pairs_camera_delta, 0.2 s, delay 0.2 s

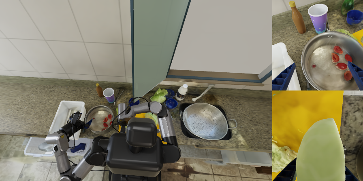R -102 312 1261, -1 55 83, -100 -4 1, 56. L -402 216 1116, 36 -32 88, 89 40 -22, 102. Camera 1296, 1 -54 -84

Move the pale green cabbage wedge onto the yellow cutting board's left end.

R: position x=-1 y=-1 z=+7 rotation rx=-1.9 ry=+0.3 rz=-0.5 grip=-40
